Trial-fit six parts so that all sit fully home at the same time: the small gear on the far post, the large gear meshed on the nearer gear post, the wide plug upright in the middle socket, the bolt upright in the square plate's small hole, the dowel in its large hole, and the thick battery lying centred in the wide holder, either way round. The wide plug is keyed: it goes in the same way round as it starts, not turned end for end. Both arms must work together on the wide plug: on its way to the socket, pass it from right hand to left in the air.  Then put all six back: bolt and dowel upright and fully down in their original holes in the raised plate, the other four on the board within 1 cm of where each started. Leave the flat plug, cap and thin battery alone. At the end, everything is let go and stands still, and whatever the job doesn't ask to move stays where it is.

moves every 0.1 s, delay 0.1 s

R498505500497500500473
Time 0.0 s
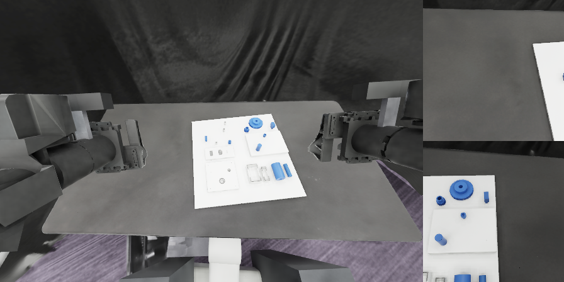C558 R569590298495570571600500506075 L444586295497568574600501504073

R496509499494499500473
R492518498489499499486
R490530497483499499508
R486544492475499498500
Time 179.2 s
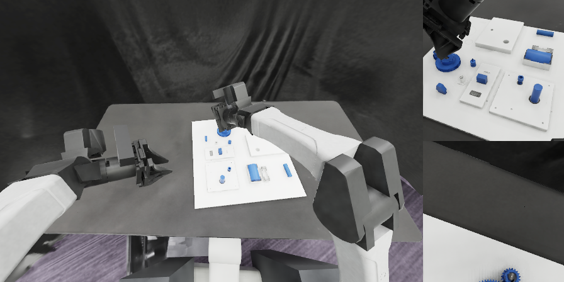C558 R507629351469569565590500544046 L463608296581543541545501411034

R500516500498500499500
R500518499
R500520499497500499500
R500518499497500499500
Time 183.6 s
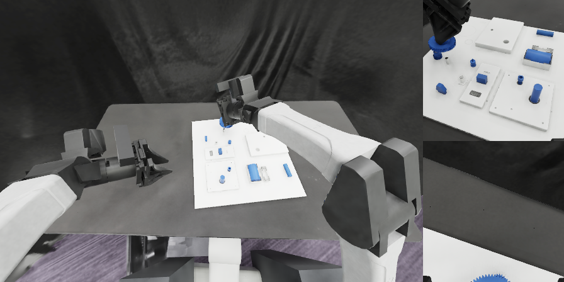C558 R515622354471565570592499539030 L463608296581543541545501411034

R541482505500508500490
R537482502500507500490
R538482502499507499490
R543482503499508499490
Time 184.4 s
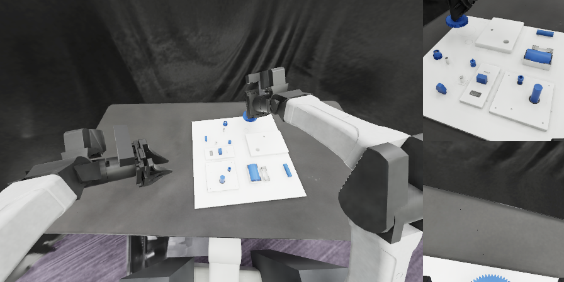C558 R539623361483567573597499523030 L463608296581543541545501411034

R521509501500504500490
R514516499499502500490
R508516498
R505518498498501499490
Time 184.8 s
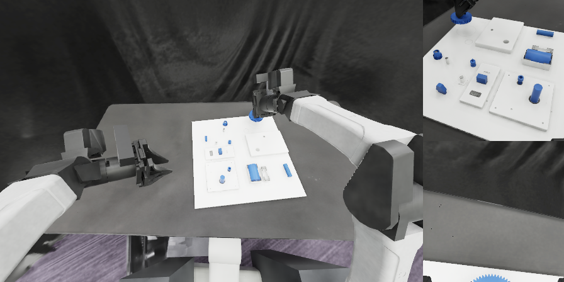C558 R543625361485567573598500520030 L463608296581543541545501411034

R505520499497501499490
R506524498496501499490
R505524497496501499490
R505521497496501499490
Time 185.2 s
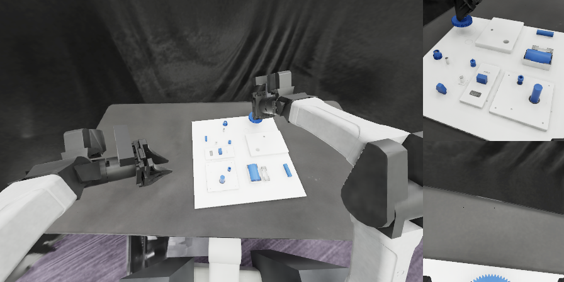C558 R543629361486568572598500520030 L463608296581543541545501411034

R505518497497500499490
R505518497497500499490
R505519497497501499490
R505520497496501499490
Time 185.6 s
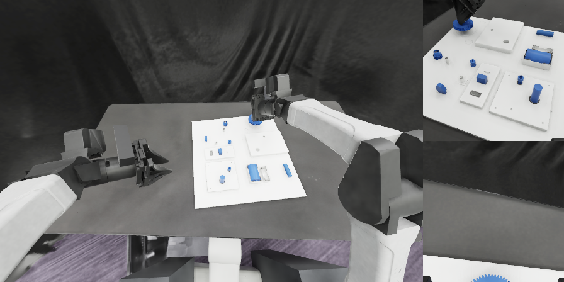C558 R543631361486569571598500520030 L463608296581543541545501411034

R505518497497501499490
R505515497
R505511498
R505509498
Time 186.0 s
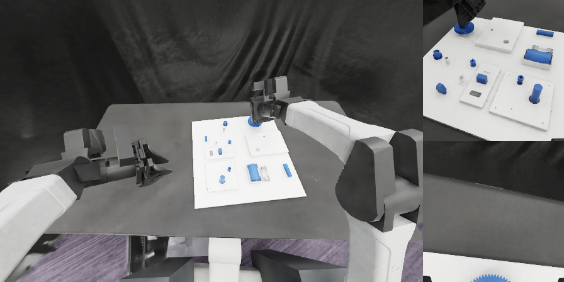C558 R543633361486570570598500520030 L463608296581543541545501411034

R505510498
R505509498
R505509498
R505509498
R504507498
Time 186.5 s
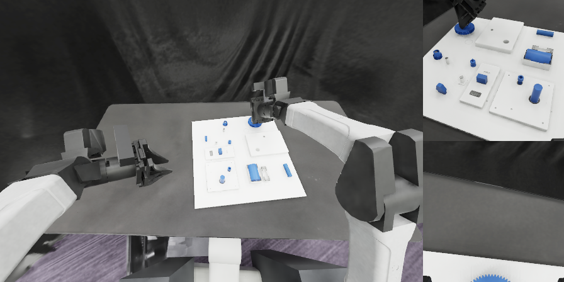C558 R544634360486571569598500520030 L463608296581543541545501411034

R502503499
hold
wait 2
R500499500500500500514
R500500500500500500513
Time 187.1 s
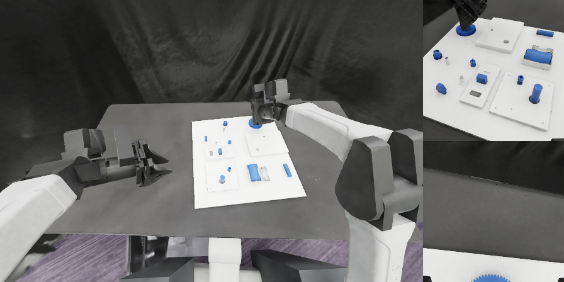C558 R545635360487571569598500520030 L463608296581543541545501411034

R500499500500500500512
hold
hold
hold
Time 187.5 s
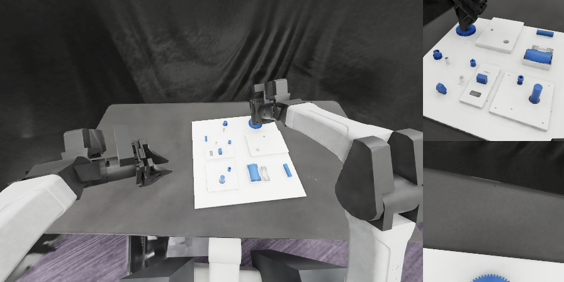C558 R545635360487571569598500519041 L463608296581543541545501411034

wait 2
R500492500501500500500
R499485501503500500500
R498474502505499501500
R498462502507499501500
R497449503509499502500
R496436504512499502500
R482439503511497502500
R469448501510494502500
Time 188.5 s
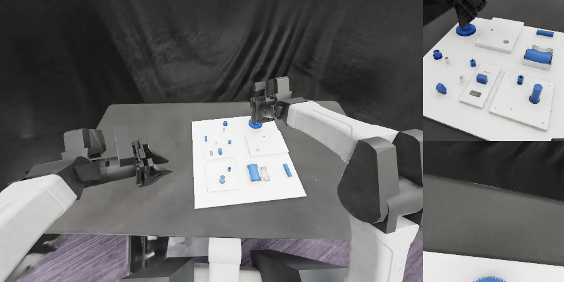C558 R544630361486568572598499519041 L463608296581543541545501411034

R458462499507492502500
R446469498506490502500
R443471499505490502500
R445476499504490501500
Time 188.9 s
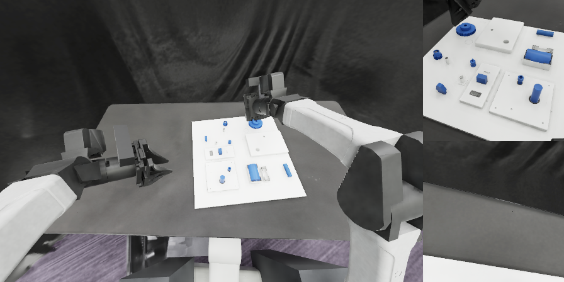C558 R532624361480565573596499527041 L463608296581543541545501411034

R449487497501491501500
R452501494498491500500
R455515493495491499500
R459520493495492499500
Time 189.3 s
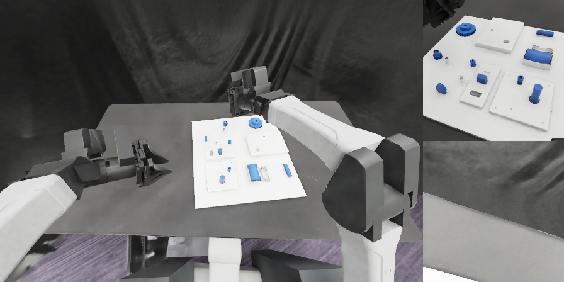C558 R517621363472561575593499536041 L463608296581543541545501411034

R468516494496494499500
R480516494496496499500
R488513497496497499500
R493508498497498500500
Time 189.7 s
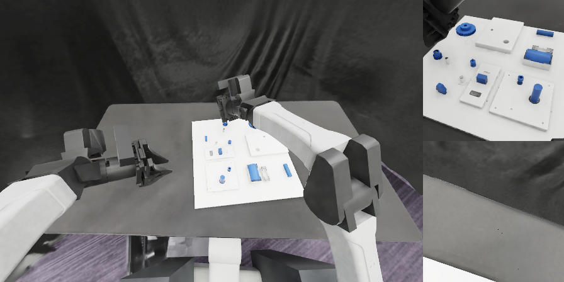C558 R510628362470563571592499539041 L463608296581543541545501411034

R494508497497498499500
R495508494496498499500
R496508494496498499500
R496507494496498499500
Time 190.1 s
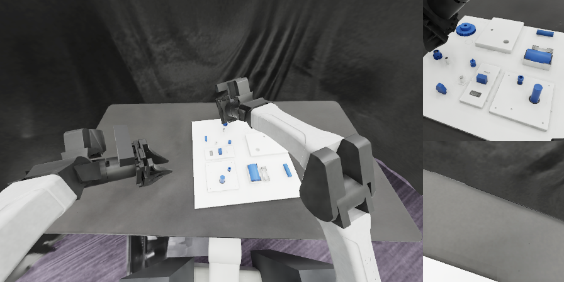C558 R510631362470564571592499539041 L463608296581543541545501411034

R496508494496498499500
R496508493496498499500
R496509493495498499500
R496510492495498499500
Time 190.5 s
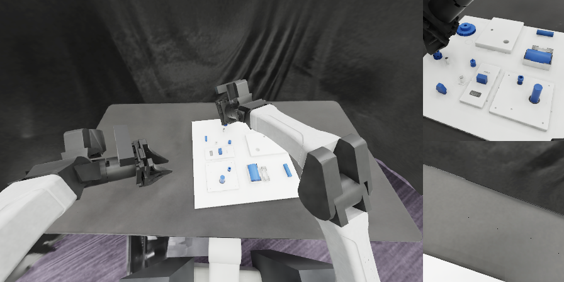C558 R510633362471565570592499539041 L463608296581543541545501411034

R496509492495498499500
R496505493496498499500
R496502493496498499500
R496501494497498499500
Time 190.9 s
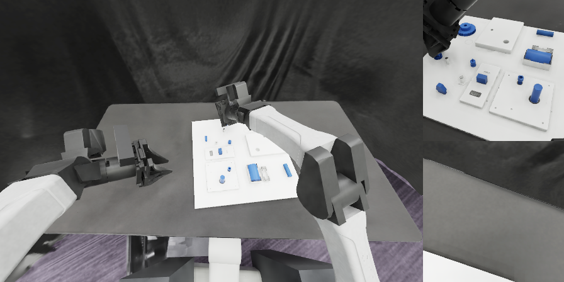C558 R510635362471566569592499539041 L463608296581543541545501411034

R496501494497498499500
R495501494497498500500
R495500495497498500500
R496500496
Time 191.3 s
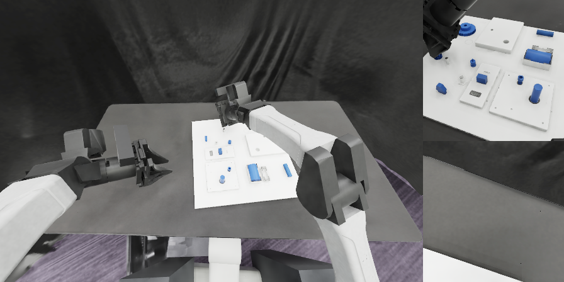C558 R511635361472568568592499539041 L463608296581543541545501411034

R496500497
R496500497
R496500498
R496499499
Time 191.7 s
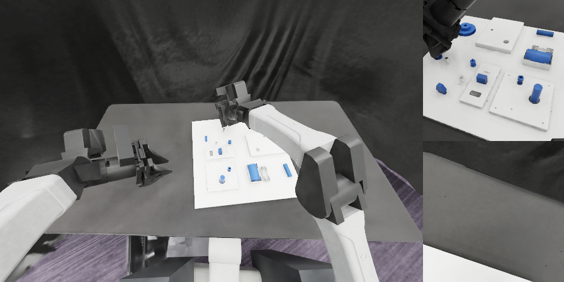C558 R510635360472569566592499540041 L463608296581543541545501411034

R497499500
hold
hold
hold
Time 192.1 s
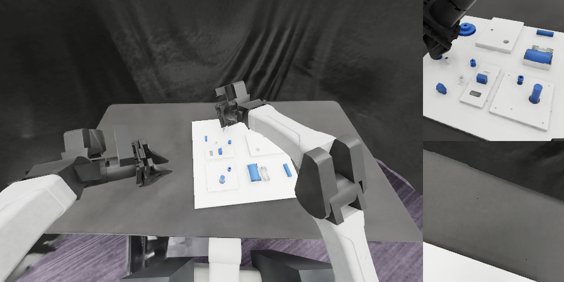C558 R510635360471569566591500540041 L463608296581543541545501411034

hold
R500499501501500500460
R501499502501501500460
R500499501501501500473
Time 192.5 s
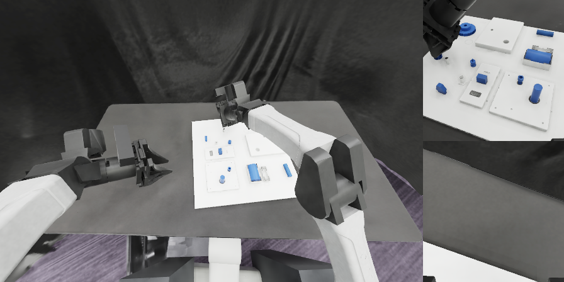C558 R509635360471569566591500541013 L463608296581543541545501411034

R501499501501501500488
R501499502501500500488
R501499502501500500488
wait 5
R500491501502500500490
R500484501503500501490
R500472500504500502490
R500460500506500502490
R500446500508500503490
R500432499509500504490
R507423497509501504490
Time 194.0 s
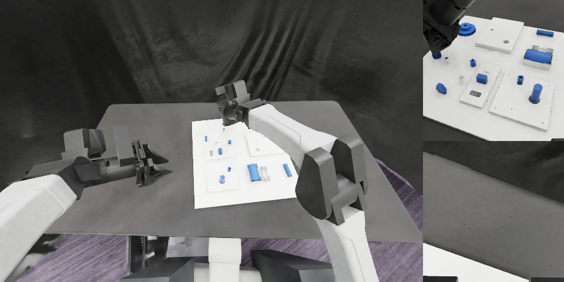C558 R509632360470568567591500541013 L463608296581543541545501411034

R513419495507502503490
R526416490505504502490
R523434489502504501490
R533435485500505500490
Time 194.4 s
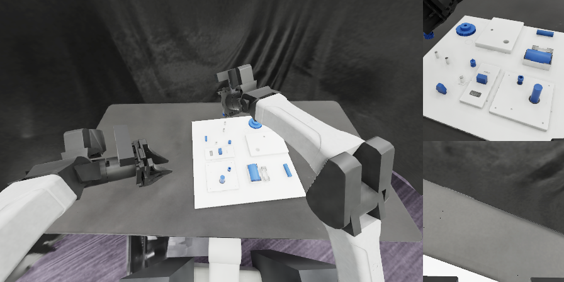C558 R511614360469562572592500540013 L463608296581543541545501411034

R542456483499507500490
R549474478498508499490
R550488476498508499490
R539505483499506499490
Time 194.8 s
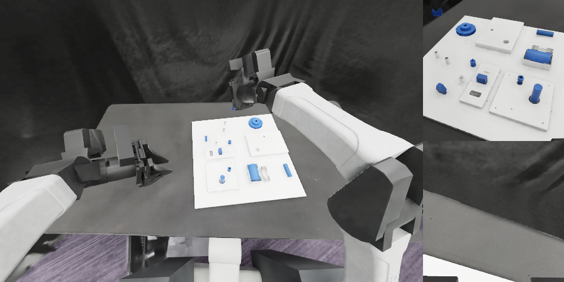C558 R522609355474565571594500534013 L463608296581543541545501411034

R526515492502505500490
R518521496504503501490
R512507498505503502490
R513501502507503502490
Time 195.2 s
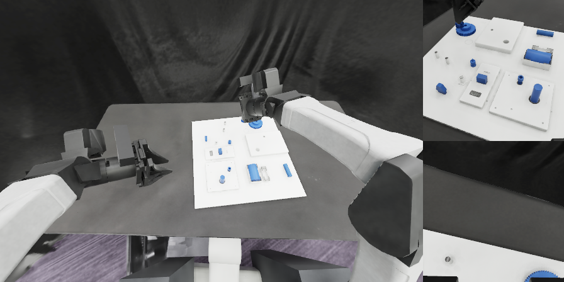C558 R529624350478571567595500532013 L463608296581543541545501411034

R513494507510503503490
R512492506509503503490
R511495504506503502490
R508492505505502501490
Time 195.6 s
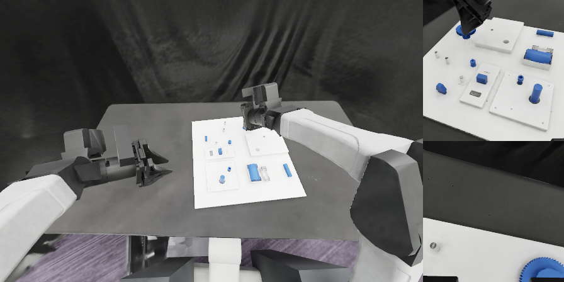C558 R531630350478569569595500530013 L463608296581543541545501411034

R506489505505501501490
R507497502503501501490
R508503499500502500490
R508507498
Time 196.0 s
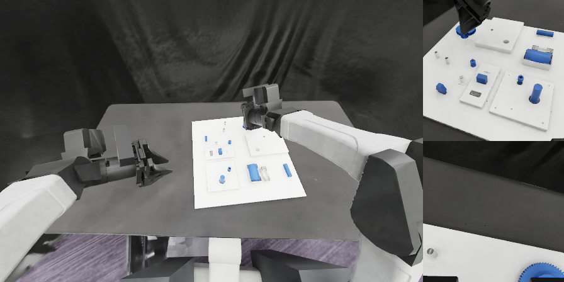C558 R531630351478567571595500530013 L463608296581543541545501411034

R507505498
R507508498498501499490
R507511497497501499490
R507513497497501499490
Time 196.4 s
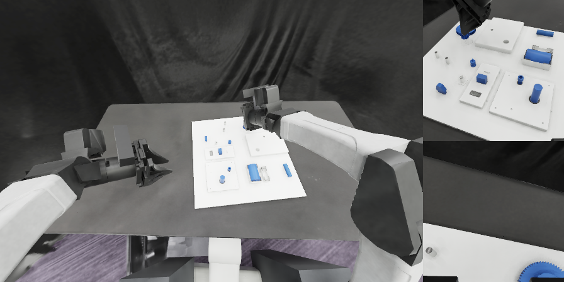C558 R531630351478566571595500530013 L463608296581543541545501411034

R508516497496501499490
R508517497496501499490
R507514497497501499490
R507510497
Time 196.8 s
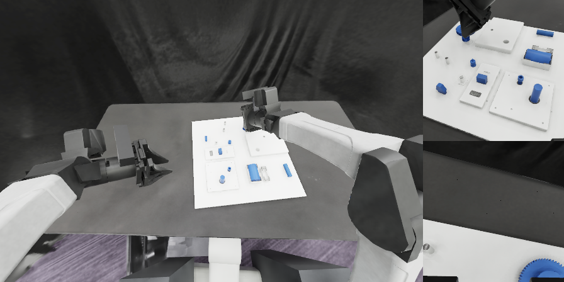C558 R531633351478568570595500530013 L463608296581543541545501411034

R507507498
R507507498
R507507498
R507507498
R506507498
R504505498
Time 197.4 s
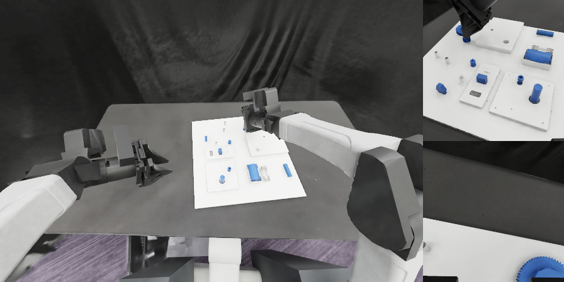C558 R533634351479568570596500529013 L463608296581543541545501411034

R502503498
R500502499
hold
hold
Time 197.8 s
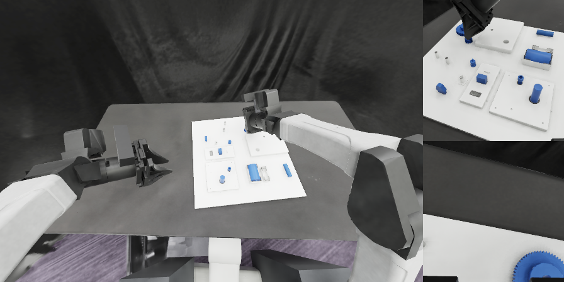C558 R533635350479569569596500529013 L463608296581543541545501411034

hold
R499499500500500500516
R499499500500500500516
R499499500500500500515
hold
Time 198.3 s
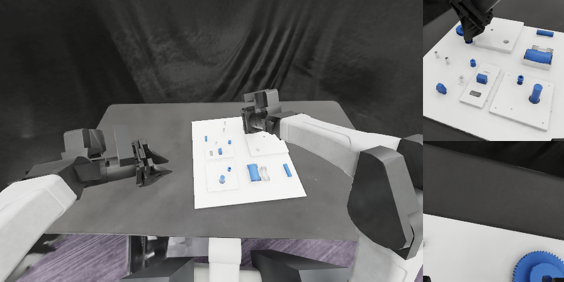C558 R533635350479569569596500529028 L463608296581543541545501411034

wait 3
R499487501502500501500
R499475502505500501500
R499456503509500502500
R499438505512500503500
R490440496510502503500
R481447486506503503500
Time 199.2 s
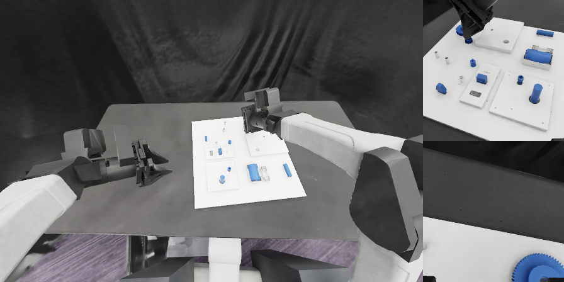C558 R533630351479566572596500529027 L463608296581543541545501411034

R474463475501505502500
R466479464495507501500
R469489459492508500500
R475492457490510500500
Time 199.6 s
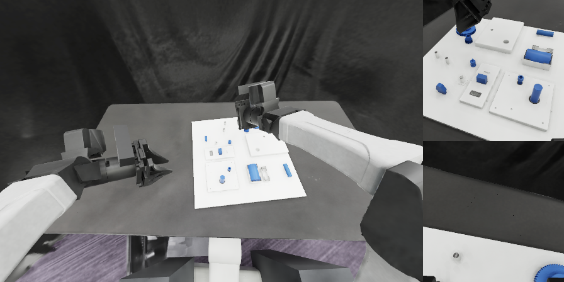C558 R521624345477565572596501529027 L463608296581543541545501411034

R480490458490511500500
R483487460491512500500
R481484460492512500500
R478481461493512500500
